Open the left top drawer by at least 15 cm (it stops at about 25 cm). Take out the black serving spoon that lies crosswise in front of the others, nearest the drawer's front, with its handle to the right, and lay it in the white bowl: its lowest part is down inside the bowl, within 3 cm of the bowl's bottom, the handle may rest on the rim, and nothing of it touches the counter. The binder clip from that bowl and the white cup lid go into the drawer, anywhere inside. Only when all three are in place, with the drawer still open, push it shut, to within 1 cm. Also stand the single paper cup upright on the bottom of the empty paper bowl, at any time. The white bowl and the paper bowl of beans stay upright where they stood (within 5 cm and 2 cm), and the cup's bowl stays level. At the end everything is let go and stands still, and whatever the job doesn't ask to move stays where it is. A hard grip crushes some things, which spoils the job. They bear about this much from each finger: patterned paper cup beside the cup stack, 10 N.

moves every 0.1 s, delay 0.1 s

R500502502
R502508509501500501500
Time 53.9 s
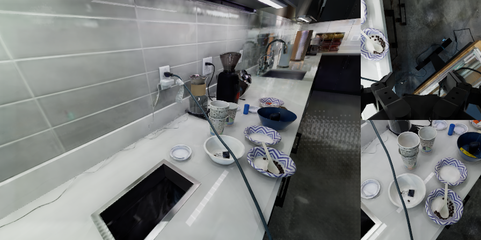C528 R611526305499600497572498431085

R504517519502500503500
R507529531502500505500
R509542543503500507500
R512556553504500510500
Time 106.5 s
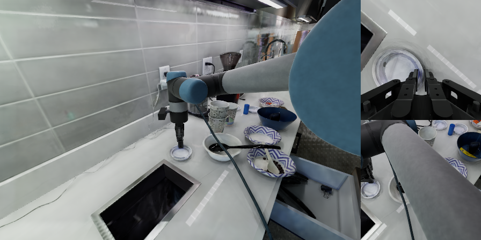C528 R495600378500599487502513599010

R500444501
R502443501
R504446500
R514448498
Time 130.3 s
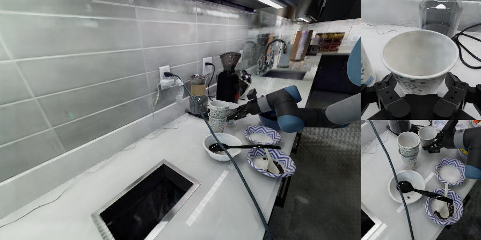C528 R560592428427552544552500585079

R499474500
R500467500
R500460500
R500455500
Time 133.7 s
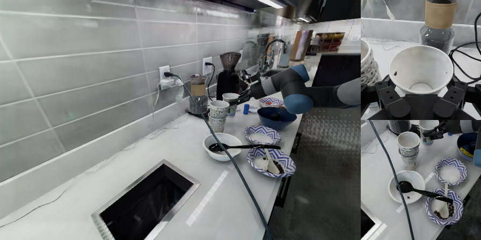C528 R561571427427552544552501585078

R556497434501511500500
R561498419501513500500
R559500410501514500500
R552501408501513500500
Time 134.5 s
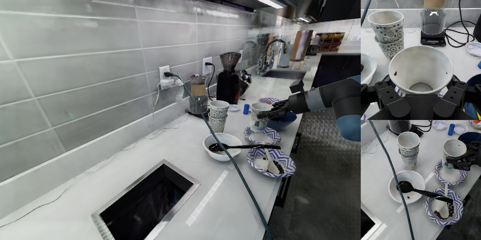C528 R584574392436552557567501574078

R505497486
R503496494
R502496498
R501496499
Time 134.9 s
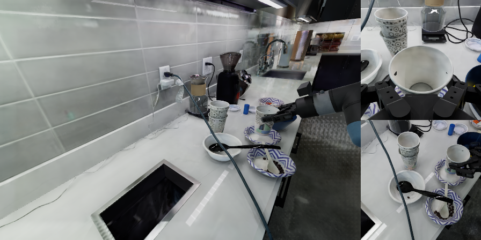C528 R586574387437552558568501573078

R501496500
R500497500
R500498500
hold
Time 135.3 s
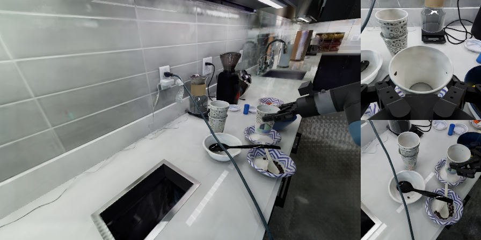C528 R586573387437552558568500573078

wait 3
R500507500
R500513500
R500519500
R500519500
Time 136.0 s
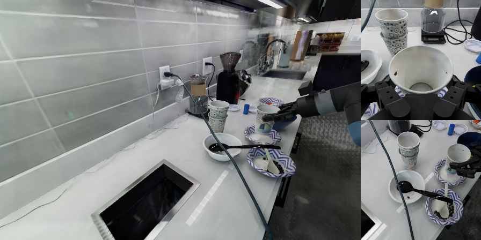C528 R586573387437552558568500573078

R500521500
R500522500
R500524500
R500522500
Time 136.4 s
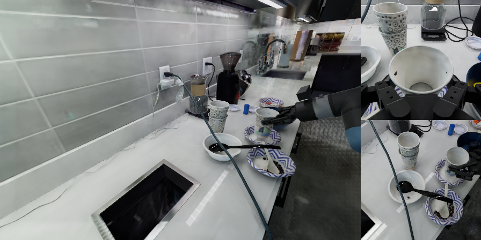C528 R586577387437551559568500573078

R500520500
R500518500
R499517500
R499516500
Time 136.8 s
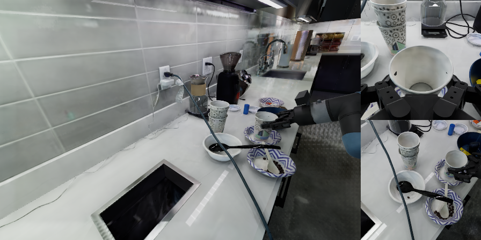C528 R586582387437551559568500573078

R499516500
R500516500
R499513499500500500507
R499510499500500500507
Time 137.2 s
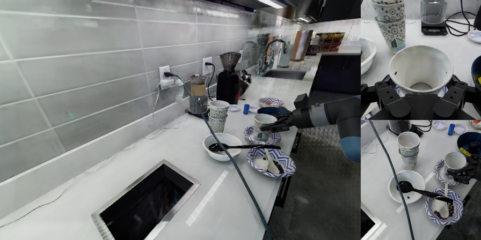C528 R586585387437551559568500573078

R499507499499500500507
R499505500499500500507
R500504500
R500504500
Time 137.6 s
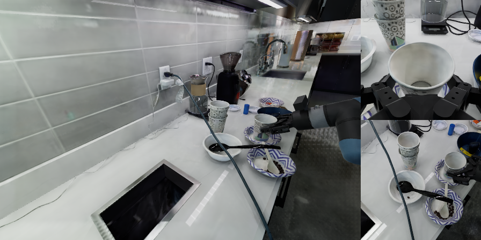C528 R586586387438551559568499573084

R500502500
hold
hold
hold
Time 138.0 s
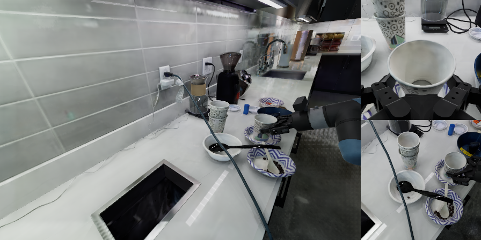C528 R586587387437552558568500573084

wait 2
R506493495
R512486489
R517481484
R521478480
R527471474
R533466469
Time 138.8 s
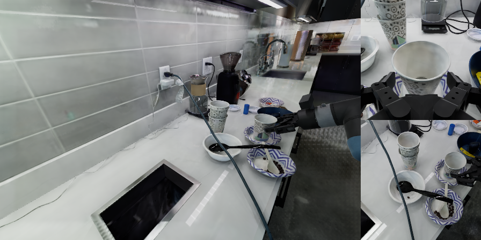C528 R590584384437552558568500573084

R535463467
R535463466
R530468470
R525473475
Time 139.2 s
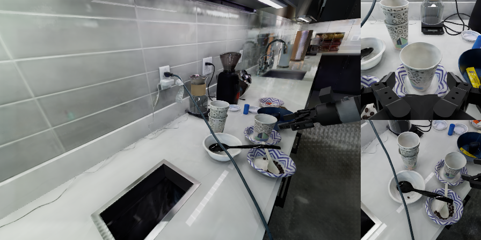C528 R598576377437552558568500573084

R517481482
R511487489
R506493493
R503496496
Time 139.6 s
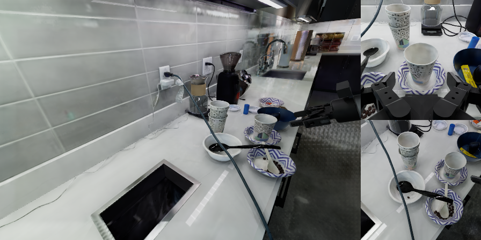C528 R602571372437552558568500573084

R501498497
R500498498
hold
hold
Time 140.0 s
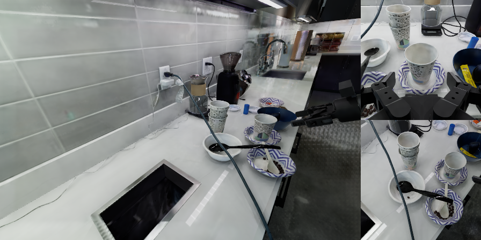C528 R603570371437552558568500573084

hold
hold
hold
hold
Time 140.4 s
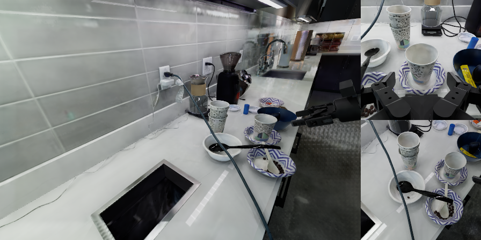C528 R603570371437552558568500573084

hold
hold
hold
hold
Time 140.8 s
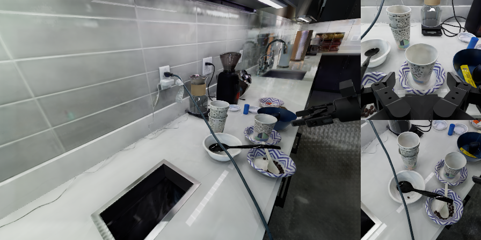C528 R603570371437552558568500573084

hold
hold
hold
hold
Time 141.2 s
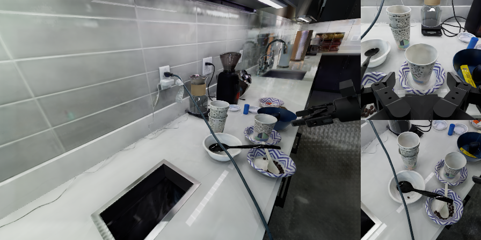C528 R603570371437552558568500573084

done
